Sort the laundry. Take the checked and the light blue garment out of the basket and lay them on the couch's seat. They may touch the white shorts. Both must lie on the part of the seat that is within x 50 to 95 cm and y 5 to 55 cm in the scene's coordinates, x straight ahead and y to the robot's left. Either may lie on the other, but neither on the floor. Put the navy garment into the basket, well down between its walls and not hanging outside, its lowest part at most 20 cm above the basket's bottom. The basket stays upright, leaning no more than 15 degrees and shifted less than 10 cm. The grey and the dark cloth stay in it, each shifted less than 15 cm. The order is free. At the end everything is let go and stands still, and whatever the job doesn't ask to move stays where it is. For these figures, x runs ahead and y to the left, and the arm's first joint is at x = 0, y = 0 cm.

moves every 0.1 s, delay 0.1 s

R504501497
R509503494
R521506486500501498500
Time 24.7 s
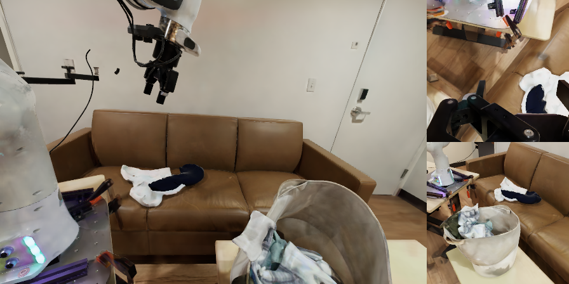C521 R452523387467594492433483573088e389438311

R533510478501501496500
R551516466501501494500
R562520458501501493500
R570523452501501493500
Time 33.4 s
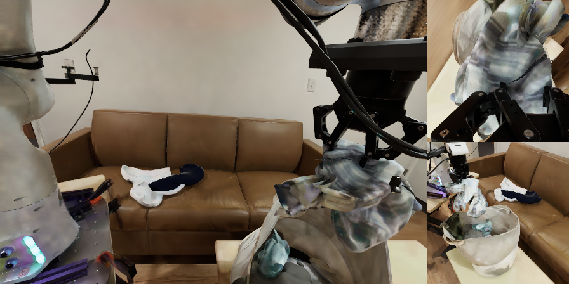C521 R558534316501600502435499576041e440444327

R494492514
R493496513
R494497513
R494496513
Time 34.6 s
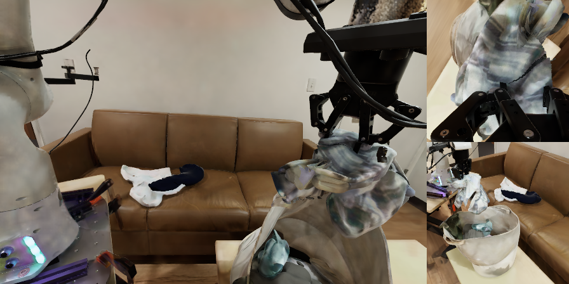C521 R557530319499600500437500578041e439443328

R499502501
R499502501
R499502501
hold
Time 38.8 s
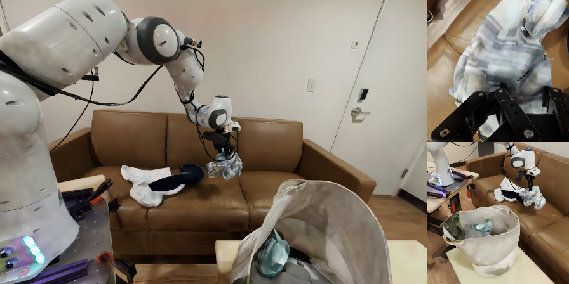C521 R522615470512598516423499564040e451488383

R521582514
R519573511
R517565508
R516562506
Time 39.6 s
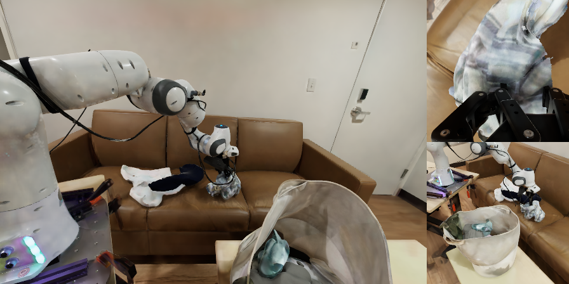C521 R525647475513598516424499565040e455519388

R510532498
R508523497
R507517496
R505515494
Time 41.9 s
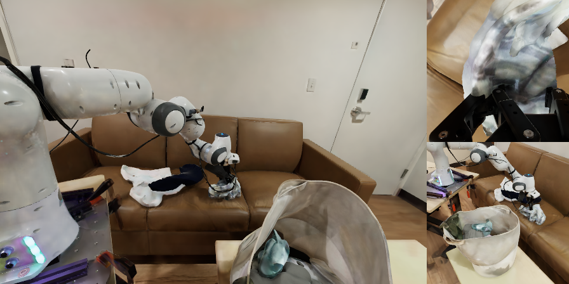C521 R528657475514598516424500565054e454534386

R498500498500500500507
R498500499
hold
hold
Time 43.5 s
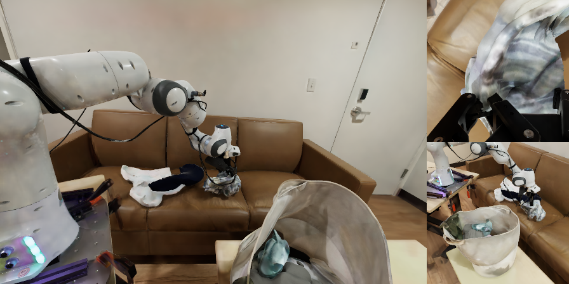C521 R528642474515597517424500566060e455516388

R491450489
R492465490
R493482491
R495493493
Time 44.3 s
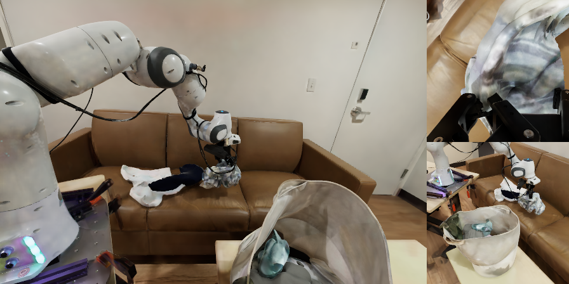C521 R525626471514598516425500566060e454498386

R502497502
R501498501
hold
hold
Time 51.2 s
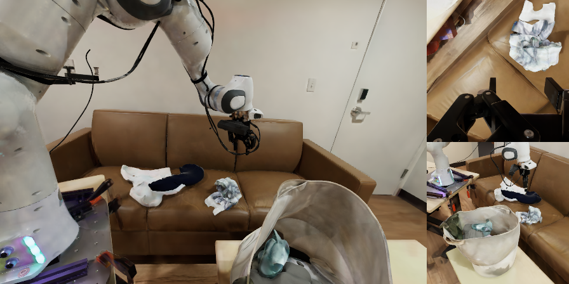C521 R540581433512598513423501563063e450461361

R515450424494491507500
R516453425494491506500
R518459423494492506500
R519463421493492506500
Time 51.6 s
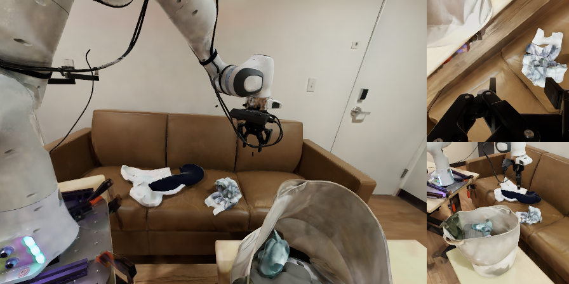C521 R545569413506600508418501558063e449454352

R522470419495492506500
R525476417496492507500
R527484417500493508500
R529491418504495510500
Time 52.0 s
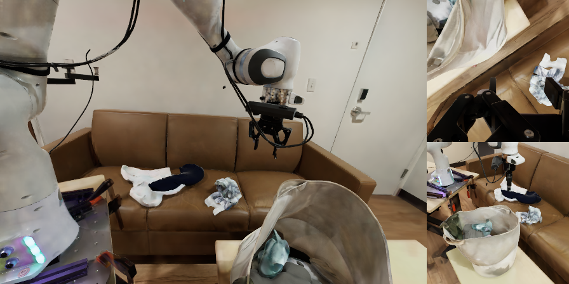C521 R551562388499600503415498552063e448451344

R530501419507496511500
R532509421509497512500
R535518423509497512500
R537525425510497512500
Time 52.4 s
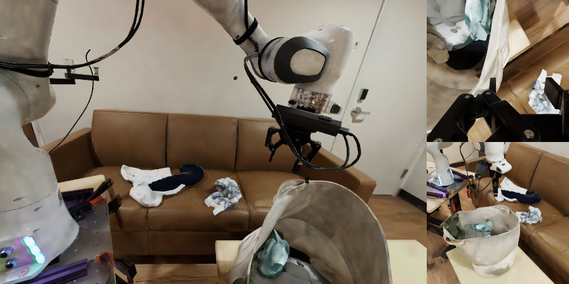C521 R556562362488599508414485549063e454453336

R536538432511497513500
R536548438512497515500
R531562456512496515500
R529573471512496515500
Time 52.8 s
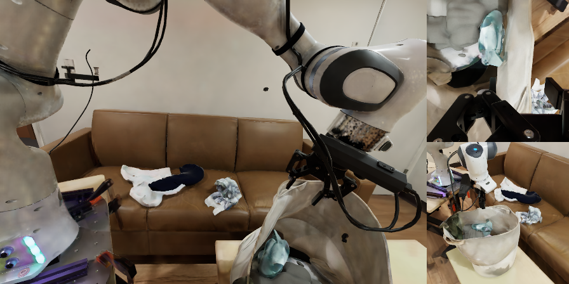C521 R561572340474595519417468545063e466465328

R524572488511496513500
R521566498510497511500
R519548502508497508500
R518532502506498505500
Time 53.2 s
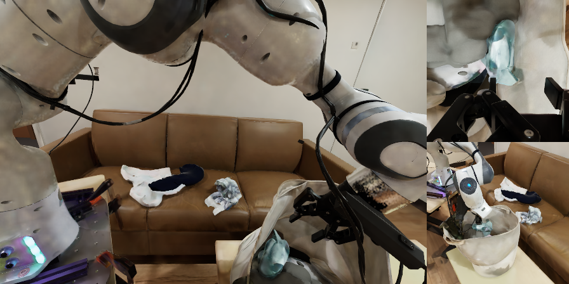C521 R563592334460587527422452539063e479485323

R517515500504498502500
R515504499
R512498499
R510497499
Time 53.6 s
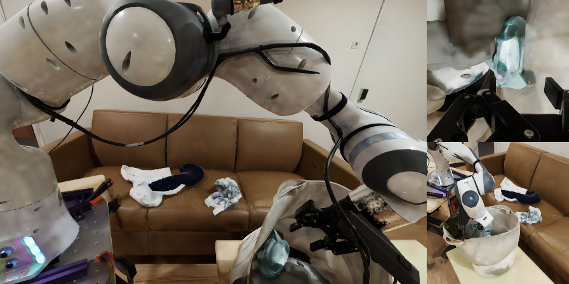C521 R565599335456585529423448537063e483497321

R508498499
R506500498
R507501498
R508500499
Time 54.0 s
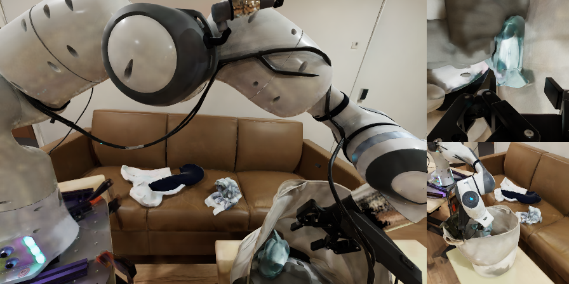C521 R565599335455585529423447536063e484498321

R507497500
R506496500
R503496501
R501497501
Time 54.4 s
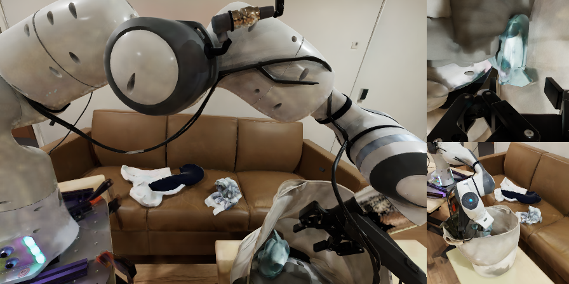C521 R567599335456585530423448536063e484501320

hold
R498500500
R498500500
R498501500
R498501500
R498500500
R498500500
R498500500
R498500500
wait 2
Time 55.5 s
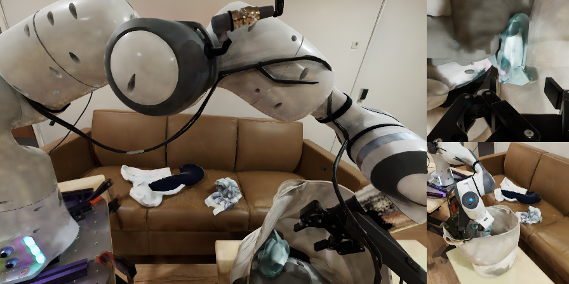C521 R567598335456585530423447535063e484501320

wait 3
R498503502
R496508503
R490521509
R487533513498500499500
R485537516
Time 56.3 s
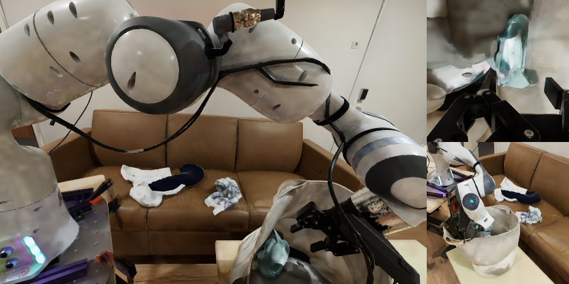C521 R565602336455584530423447536063e484501321

R484537516499499498500
R486530513
R488524510
R490520508
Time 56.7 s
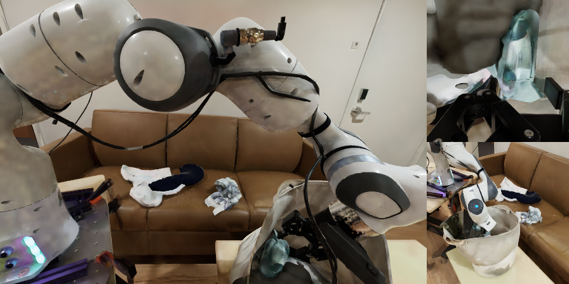C521 R560613340455585528423447536063e484500324

R491519507
R492517507
R493516506
R496513503
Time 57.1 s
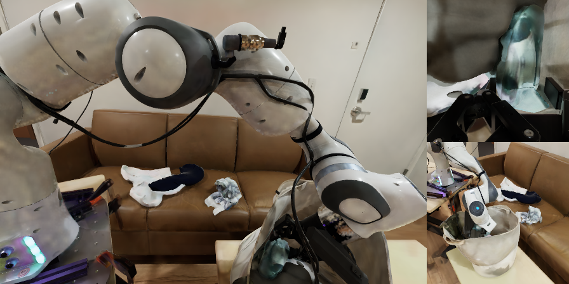C521 R557619343455585529423447536063e484499325

R499507502
R501504500500500498460
R501503500500500498460
R501503500500500498460
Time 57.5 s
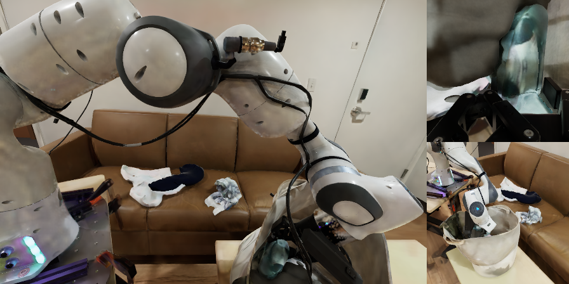C521 R556621343455585529423447536051e484499325

R503502500500499498460
R503500501500499498460
R502499501500499499462
R502499501500500499462
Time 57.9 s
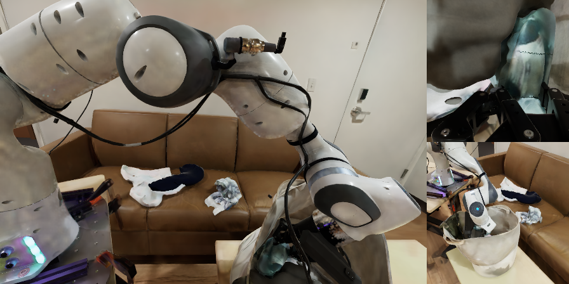C521 R556621343456585528422448536038e484499325

R501499500500500500462
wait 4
R502496498
R504492497
R510480493
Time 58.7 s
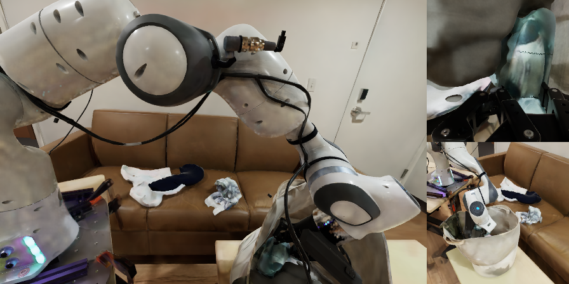C521 R556621343457586528422449536038e484498325

R515470489
R518460486
R518455483
R517454483
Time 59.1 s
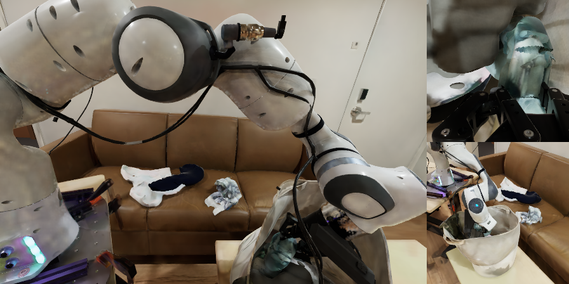C521 R561612342458586530421449535038e483497324

R517453483
R516447484495501498490
R515440485491502494490
R511427487488503491490
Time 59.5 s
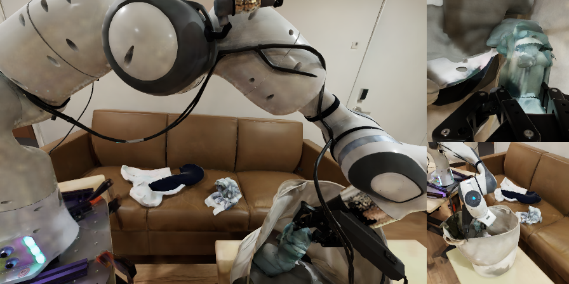C521 R566600339460586530420451534038e482493323

R506416489486503488490
R502410491485504487490
R498409492484504486490
R495410493485505487490
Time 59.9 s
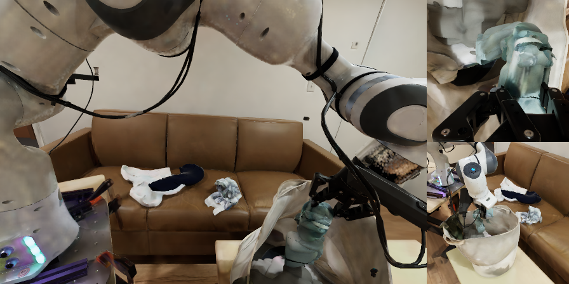C521 R572576337472594522415465539038e475477325

R495413492485505486490
R496417492486506486490
R498420492486506486490
R499432492488505488490
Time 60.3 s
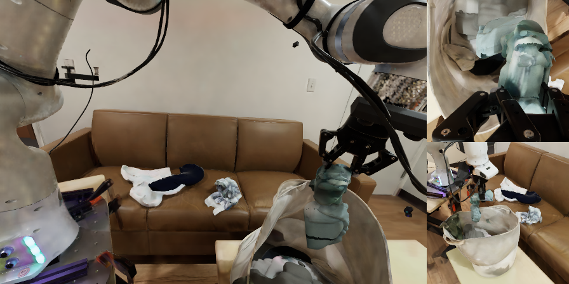C521 R573545336489599510412486545038e462460328

R500442493489505490490
R501460494491505493490
R502474494493504495490
R502488494495504497490
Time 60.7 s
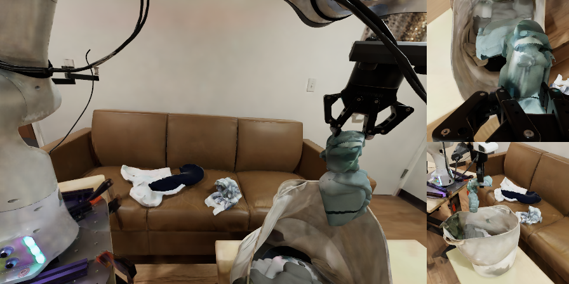C521 R572530336497600504412496547038e454453329

R503496494496503498490
R503500494496503498490
R504500495496503499490
R503499496496503499490
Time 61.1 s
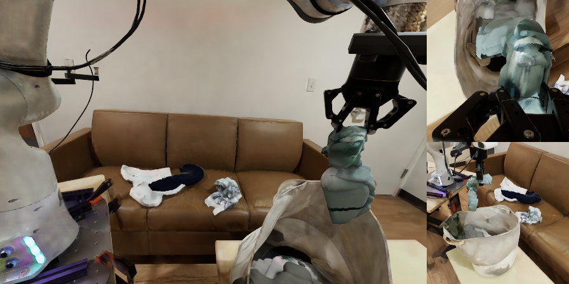C521 R572529335499600502412498548038e453452330

R503497496496503499490
R503497498497503499490
R503498499
R502498499
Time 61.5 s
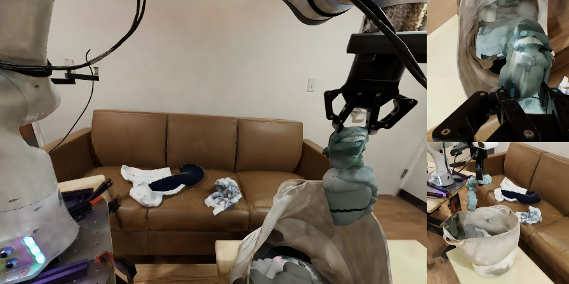C521 R572528335499600500413500550038e453452330

R502499499
R502499499
hold
hold
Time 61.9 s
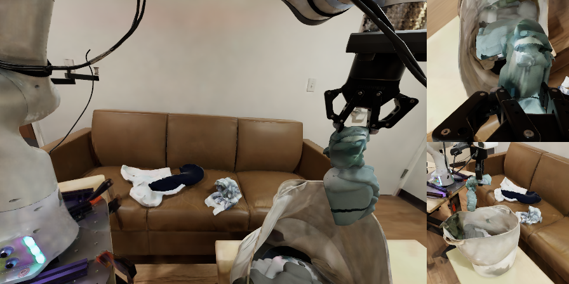C521 R573528334500600499414500550038e453452330

hold
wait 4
R498501505
R495500510
R488498524501500500490
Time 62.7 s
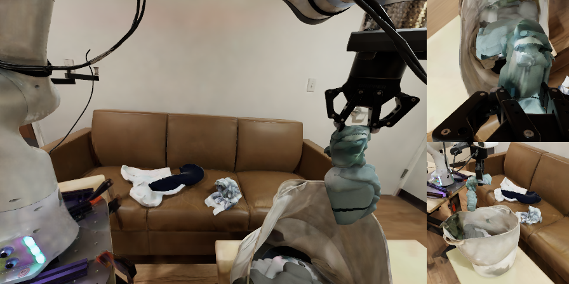C521 R573528335500600499414500550038e453452330

R480497537
R468494554502500499490
R458492567
R450490575503500498490
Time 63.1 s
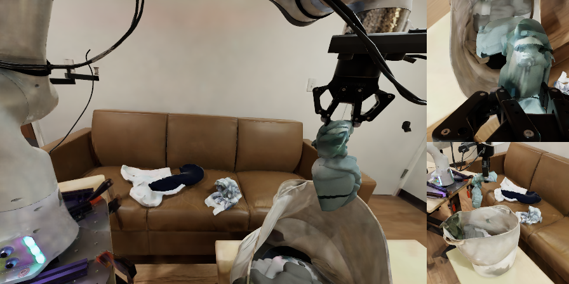C521 R570527346500600500414500550038e450450333

R446489577503500498490
R444493576503500498490
R444497574502501498490
R445505573502501498490
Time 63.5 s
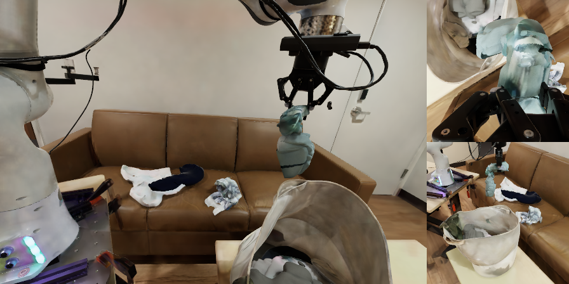C521 R557523371501600503413499550038e441445336

R446512572502501498490
R447521570502501498490
R448528568502501498490
R450537564502501498490
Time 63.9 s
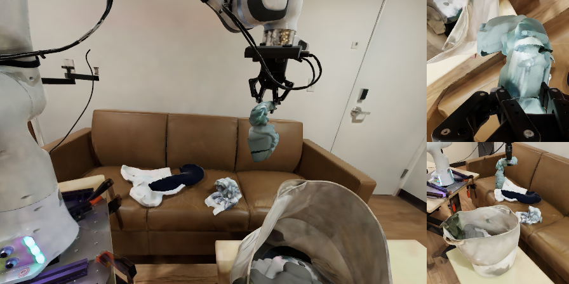C521 R543526396502600505414499550038e435443339

R452543561502501498490
R454549558
R457553556501501498490
R460557556
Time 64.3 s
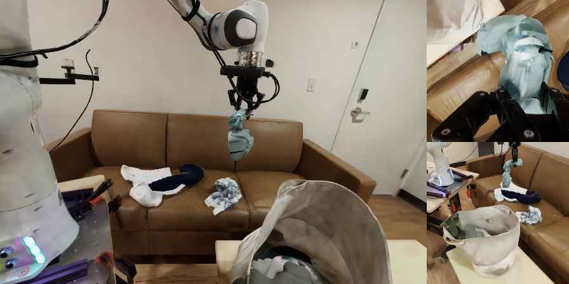C521 R529538417503600507414499550038e432443343

R461559557501501498490
R462560558502501498490
R463560558
R463560558
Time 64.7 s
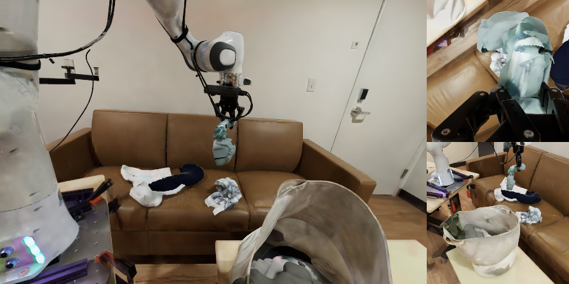C521 R515557437505599509414500550038e435447352

R464559558502501499490
R467561558
R470563558502501498490
R475569556502501499490
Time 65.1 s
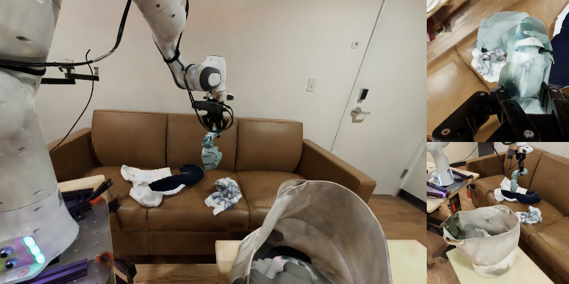C521 R504572452506599510414500550038e438453361

R479574553
R487581546
R494586539
R503592529
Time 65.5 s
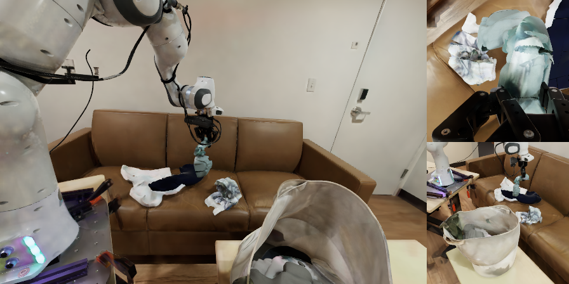C521 R494593467506599511414499550038e442465373

R509595522
R513593517
R514589515
R514577516
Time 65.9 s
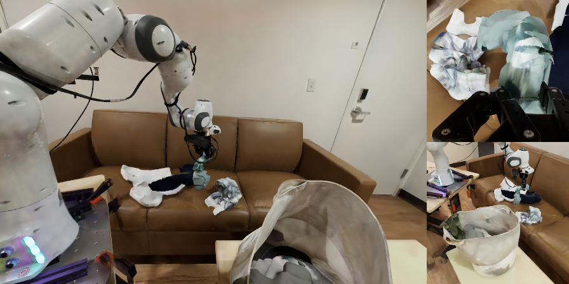C521 R494620472505599511414499551038e447483384

R514566517
R514556519
R515551519
R515550519
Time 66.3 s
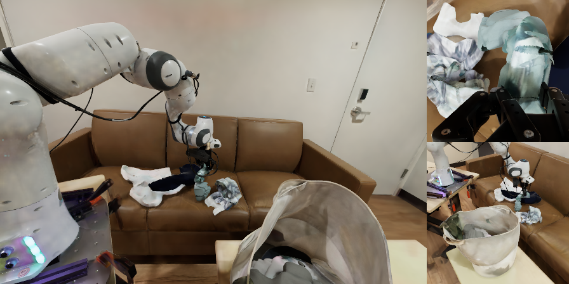C521 R497641476505599511414499551038e450503390

R515552517
R514554516
R513555515
R511547512
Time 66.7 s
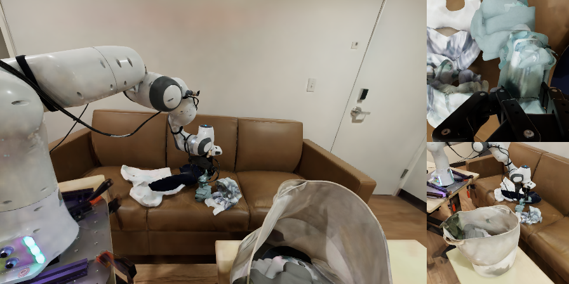C521 R499652481506599512414499552038e450517391

R510538510
R507526505
R504516502
R502510500
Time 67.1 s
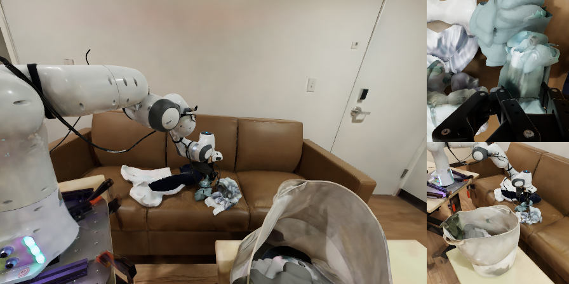C521 R502661484507599513415500552038e449531391

R500507498
R499506497
R498506495
R499505495
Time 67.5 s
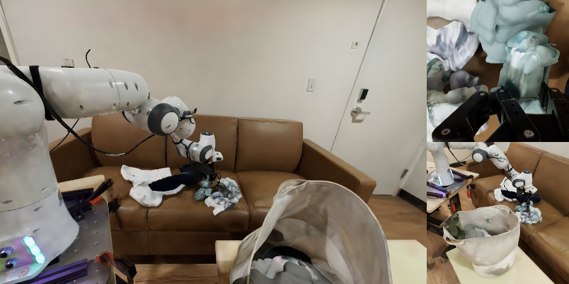C521 R502662485508599513415500552038e448534391

R499504497
R499503497
R499502498
hold
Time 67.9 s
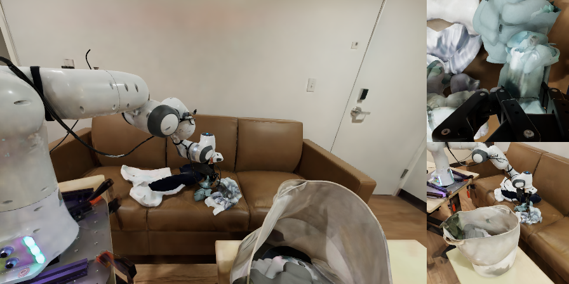C521 R502663484507599511414500551038e448535390

hold
hold
hold
hold
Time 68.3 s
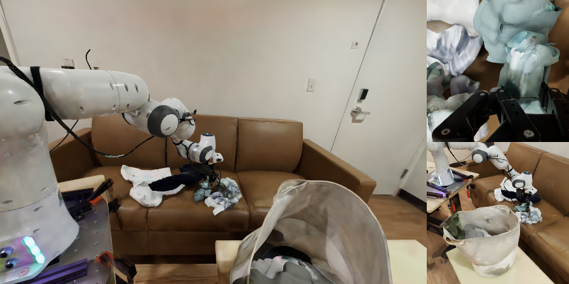C521 R502664483507599511414500551038e448535390

R500499500501501499540
R500499500501501499540
R500499500501501499540
R500499500501501499535
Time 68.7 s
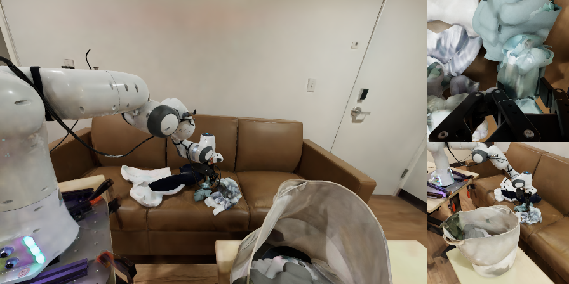C521 R502664483507599511414500551055e448535390

R500499500501501500526
R500499500501501500517
R500498500500501500508
R500498499
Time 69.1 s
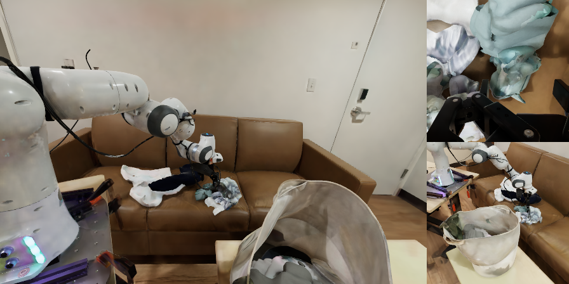C521 R502664484507599512414500551081e448535391

R501498499
R500498499
R500498499
hold
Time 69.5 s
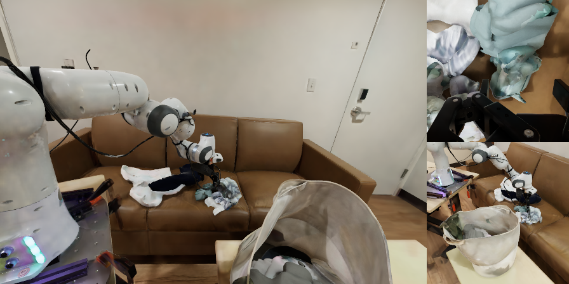C521 R502664484507599512414500552081e448535391

hold
hold
R500494499
R500489499
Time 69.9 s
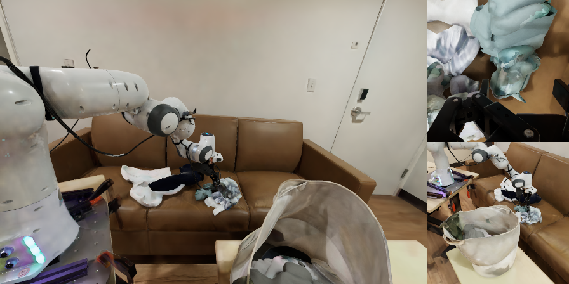C521 R502663483507599511414500552081e448533391

R500473499
R499458498
R495438496
R491423494
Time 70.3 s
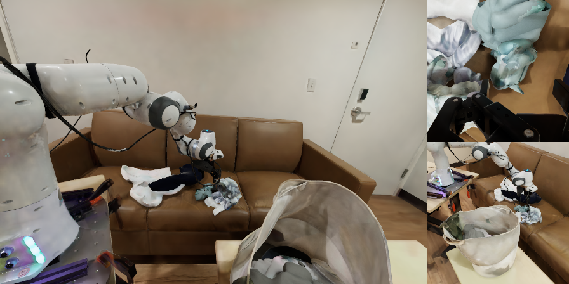C521 R503656485508599512415500552081e448527392

R476423497499499499500
R462429499
R438451507498498495488
R422471515498498491488
